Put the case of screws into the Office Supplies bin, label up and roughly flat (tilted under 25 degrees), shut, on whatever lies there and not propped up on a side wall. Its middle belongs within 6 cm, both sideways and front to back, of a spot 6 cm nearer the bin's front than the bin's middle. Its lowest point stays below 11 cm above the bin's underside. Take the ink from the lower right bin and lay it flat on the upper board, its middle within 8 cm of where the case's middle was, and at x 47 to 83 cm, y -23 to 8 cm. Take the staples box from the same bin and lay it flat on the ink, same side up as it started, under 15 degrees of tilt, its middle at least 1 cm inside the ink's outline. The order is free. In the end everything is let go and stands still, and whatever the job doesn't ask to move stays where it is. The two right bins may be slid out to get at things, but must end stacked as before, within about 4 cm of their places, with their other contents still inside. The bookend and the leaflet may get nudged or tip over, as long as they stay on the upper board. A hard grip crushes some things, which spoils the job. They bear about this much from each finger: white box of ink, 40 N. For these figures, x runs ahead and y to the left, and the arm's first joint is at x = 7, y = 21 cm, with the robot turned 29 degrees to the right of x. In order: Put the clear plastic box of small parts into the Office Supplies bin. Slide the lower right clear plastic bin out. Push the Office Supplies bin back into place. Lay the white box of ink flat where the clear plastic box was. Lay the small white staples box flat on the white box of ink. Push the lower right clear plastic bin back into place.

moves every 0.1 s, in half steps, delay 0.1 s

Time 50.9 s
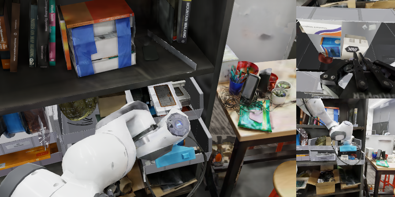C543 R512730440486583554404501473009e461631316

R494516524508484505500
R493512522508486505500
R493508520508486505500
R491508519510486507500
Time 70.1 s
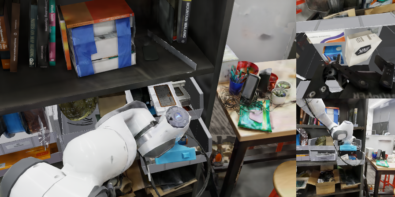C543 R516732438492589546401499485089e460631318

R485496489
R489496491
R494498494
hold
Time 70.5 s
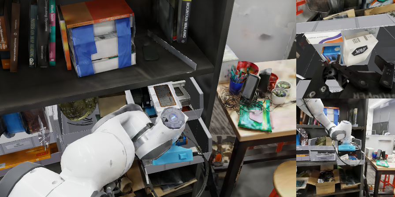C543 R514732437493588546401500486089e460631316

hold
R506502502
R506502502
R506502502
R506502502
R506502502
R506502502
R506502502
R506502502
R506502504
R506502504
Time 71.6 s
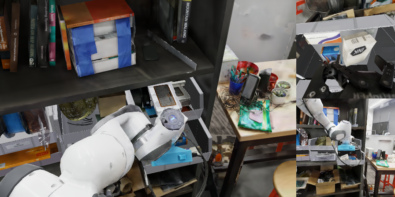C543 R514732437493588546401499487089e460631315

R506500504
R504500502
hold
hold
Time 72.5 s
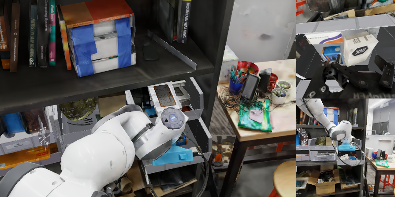C543 R515732437494589546401500487087e460631316

R557456492492486499460
R579466493490484499460
R582482495490484499460
R582512501490486497460
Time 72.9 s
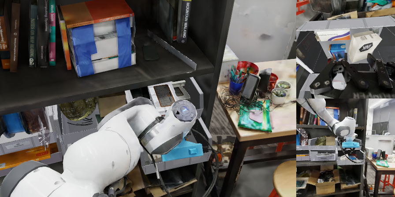C543 R523726436492590543402500482051e461631317

R573536511492488497463
R551558517494490500473
R533574518496492502483
R517578517498494502492
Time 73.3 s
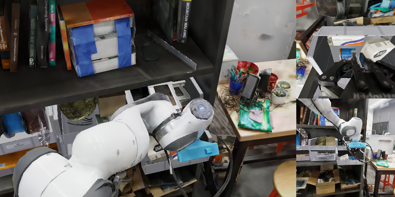C543 R533729435492592539402501478013e462632326

R509572515
R505550512
R505536512
R505528512506498500500
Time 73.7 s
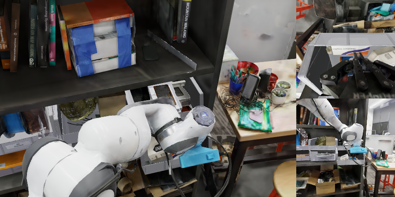C543 R535740436490593537403499477009e462634335

R503516510506498500500
R503516510506498500500
R501516510
R499518510506498498500
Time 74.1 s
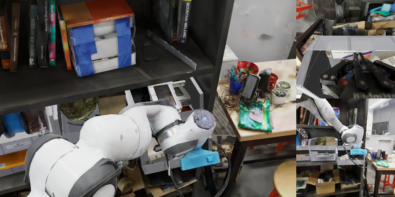C543 R535743436490592537403499477009e462635338

R499522510
R499526508
R497532508
R498532506
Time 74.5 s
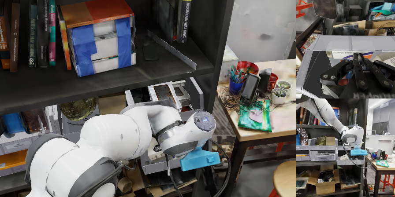C543 R535744436490592538403499476009e462635339

R498532506
R496532504
R496530504
R496530504
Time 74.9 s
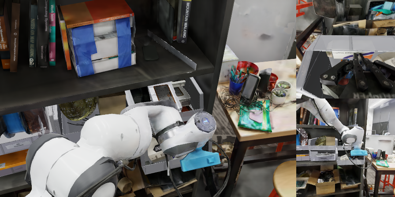C543 R536744437490592539403499476009e462636339

R496530504
R496530504
R496530504
R496530504
R504532506
R511532509
R517530511
R521532511
R519532509
R522532507
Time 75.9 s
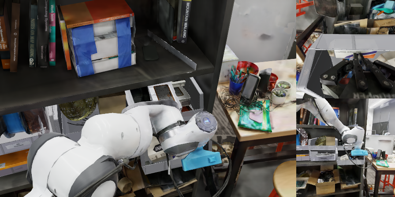C543 R537744438490591540403500477009e462636341

R522532505
R520532505
R516532503
R510532501
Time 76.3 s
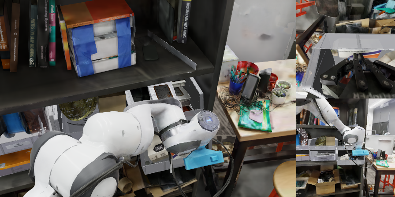C543 R539744439491591540403500477009e463637342

R506530498
R504530498
R504530498
R504530498
R504530498
R504530498
R500508498
R494486500
R486470501497500508500
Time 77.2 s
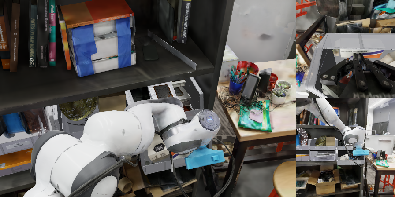C543 R540744439491591540403501477009e463637343

R478456503495502514500
R466454506494508528500
R459458509496512538500
R457468509493516544500
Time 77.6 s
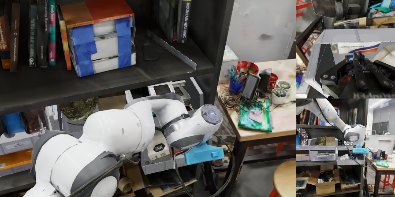C543 R537740440484591537403491479009e463638343

R459478511493518546500
R463494516495516540500
R465508520496514534500
R469522520499510522500
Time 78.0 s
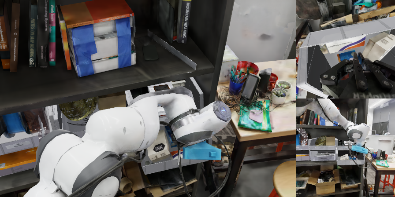C543 R533737440470589536405473487009e465638344

R471528520501506514500
R475522518501504510500
R475516514503502508500
R473510512504502506500
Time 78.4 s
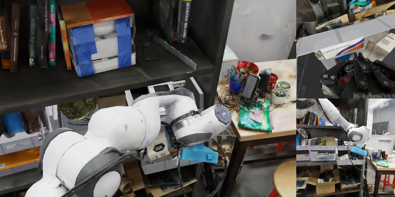C543 R530741441467588535406468490009e465640348

R475506510504502506500
R473502508506502506500
R470500506506502506500
R466500506506502506500
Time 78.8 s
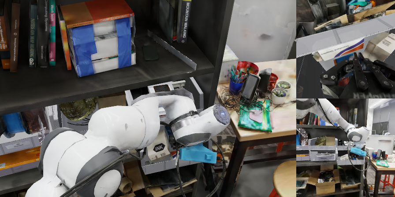C543 R529742441466588534406467490009e465640348

R462498504506502504500
R464496504506502504500
R468494504506504504500
R472492504506504504500
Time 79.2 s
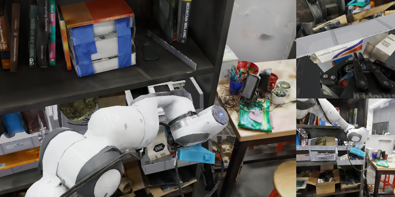C543 R527743442465588533406467489009e465640348

R476492502506504504500
R476490502508504505500
R476490502508504505500
R478490503506504502500
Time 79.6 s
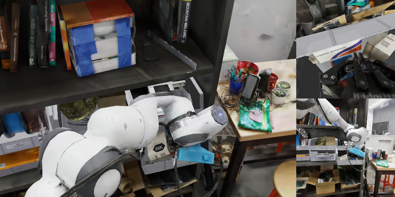C543 R527743442465587534406466490009e464640348

R484492501
R490496501
R496498500
hold
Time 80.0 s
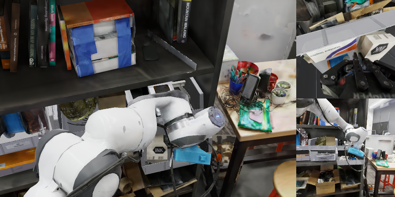C543 R524742442465586536407466490009e464638345

R504504502
R504504502
R504504502
R504504502
R504504502
R504504502
R504504502
R504504502
R504504502
R504502502
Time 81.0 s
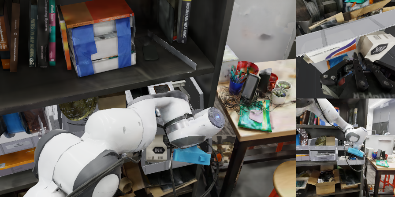C543 R524742442465586537407466490009e464638345

R504500502
R504498502
R504498504
R504498504
R504498502
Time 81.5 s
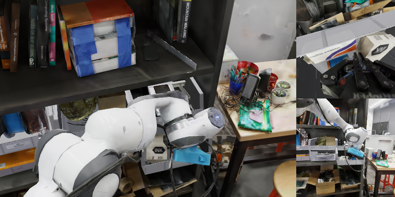C543 R524742442465586536407466491009e464638345

hold
hold
hold
hold
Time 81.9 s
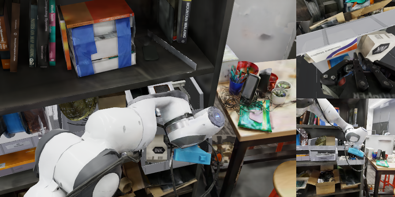C543 R524742442465586536406466490009e464638345

hold
R504478496
R508458493502498500500
R501446486508492495500
R491440477515486489500
R474442466521478481500
R463446458528472474500
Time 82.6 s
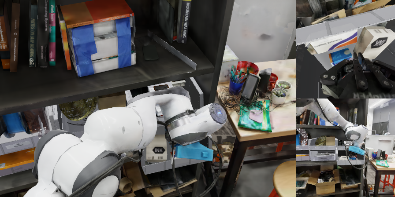C543 R526736443467586539406470487009e464637343

R443460450532468470500
R425470445536466470500
R409488444534468474500
R405500444527472478500
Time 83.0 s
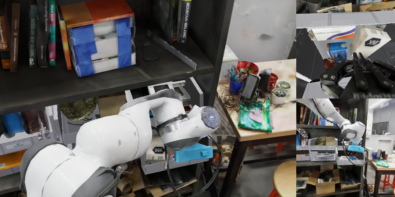C543 R523730441473583548405486472009e462633331

R415506450521478483500
R430514459517482487500
R444518466515486489500
R459516475510490493500
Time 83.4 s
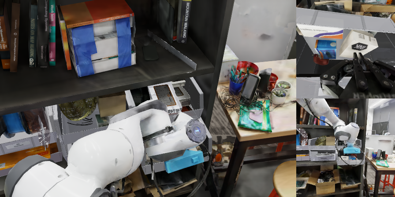C543 R514732436475581553407495463009e461631319

R471518482508492495500
R479518487506494496500
R483518491506494496500
R485514491504496496500
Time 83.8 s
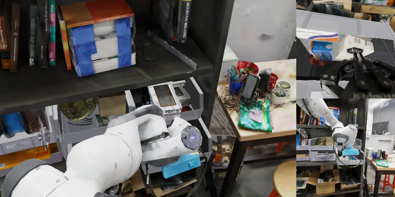C543 R511735435475580554408498461009e461631317

R489516491504496496500
R490518493
R490522493
R493526492
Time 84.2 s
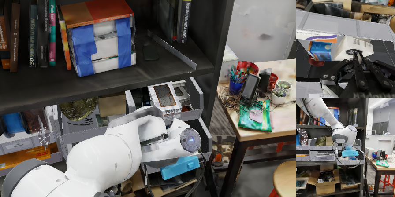C543 R510736435475579555408498460009e461631317

R493524492
R493522490
R491520489
R491520489
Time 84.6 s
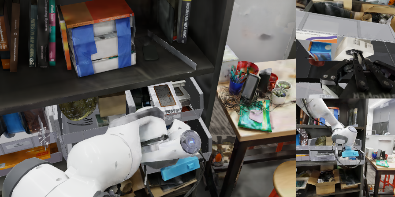C543 R510736435475579556408498461009e461631318

R491520489
R491520489
R491520489
R491520489
R497518490
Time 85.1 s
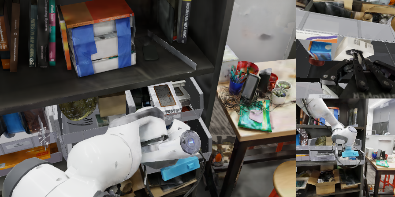C543 R510736435475579556408499460009e461631318

R505520492
R510518495
R516518497
R512518497
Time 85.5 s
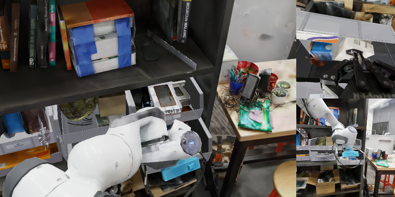C543 R511736435475578557408499460009e461631318

R514518501
R516518501
R516518501
R520518501
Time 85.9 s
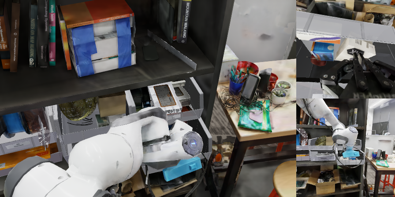C543 R513737435475578557408500461009e461631319

R522518501
R520516501
R516516499
R512516497
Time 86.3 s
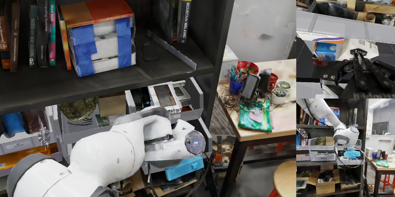C543 R514737436475578557408500461009e461631321

R508516497
R506516496
R506514494
R504514494
R504514494
R504514494
R502494494
R498472494
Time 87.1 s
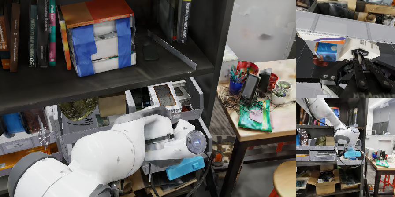C543 R515737436475578557408500460009e461631321

R496460496490502501540
R492450497484510503540
R486448503476520504540
R480452507470526506540
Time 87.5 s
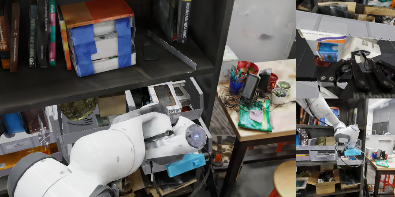C543 R516735436477582553407498463026e461631321

R479464509467528508540
R481476509469528510540
R488484507473526510540
R496494506475522508531
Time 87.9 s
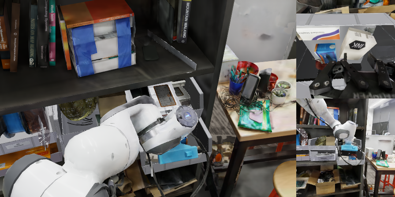C543 R512731439480588543403489478067e460631322

R499500508477520509522
R499502508480518507512
R502500504484512505500
R504496500488508501500
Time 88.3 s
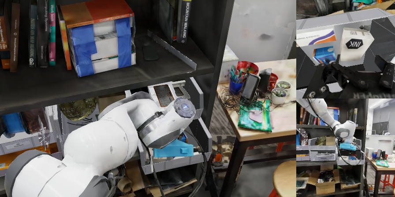C543 R511732440479590538402483486089e460631324

R506492496492504499500
R504488494494502500500
R502486494
R502486494
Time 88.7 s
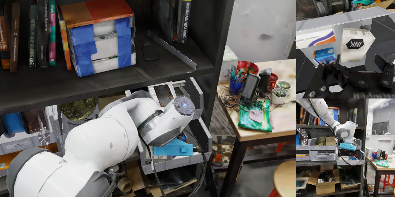C543 R511733441479591536402482489089e460632327

R502488496
R500492496
R498496496
R496498498
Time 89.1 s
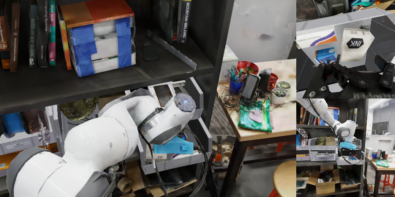C543 R512732441480592535402482489089e460632326

R496498498
R496498498
hold
hold
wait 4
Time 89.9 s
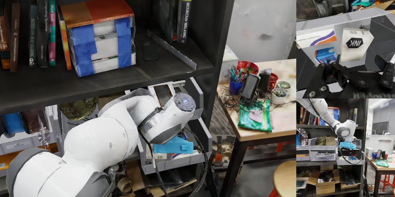C543 R512731441480592535402482489089e460632326

hold
hold
hold
hold
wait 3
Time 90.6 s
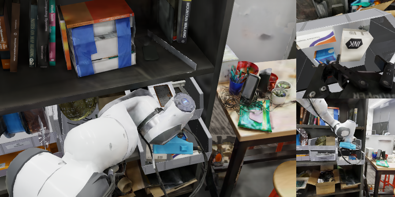C543 R511732440479592534402482489089e460632326

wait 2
R497516514500504504500
R494530526499506510500
R492540530499508512500
R492546534499508512500
R494544532499504508500
R498540530
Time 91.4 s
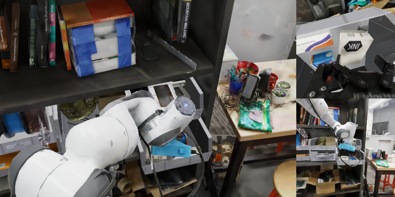C543 R510736441476591534403477493089e460632329

R500532528
R502526526
R502524526
R502526524
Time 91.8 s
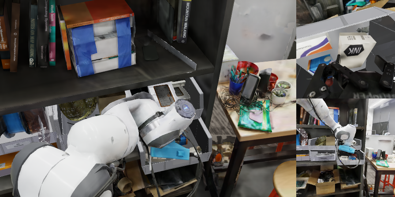C543 R509739441475591533403475494089e460633331

R503530522
R503534522
R503538520502498496500
R505542520502498494500
